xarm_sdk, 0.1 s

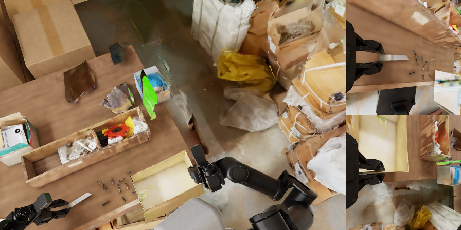R 376 -181 913, 49 2 -87, 3 -100 0, 3. L 465 409 824, 11 -56 -82, -98 -18 0, 21. Camera 71 53 2140, 43 -19 -88, -41 -91 0
right.set_servo_cartesian([375.8, -181.2, 912.7, -179.7, -29.1, 1.3])
right.set_gripper_position(28)
left.set_servo_cartesian([465.0, 408.8, 824.2, -179.7, -34.6, -79.7])
left.set_gripper_position(189)

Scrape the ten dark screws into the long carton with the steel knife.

right.set_servo_cartesian([362.5, -175.4, 910.7, -179.7, -28.2, 1.4])
right.set_gripper_position(0)
left.set_servo_cartesian([468.5, 404.2, 824.4, -179.7, -34.6, -79.7])
left.set_gripper_position(0)
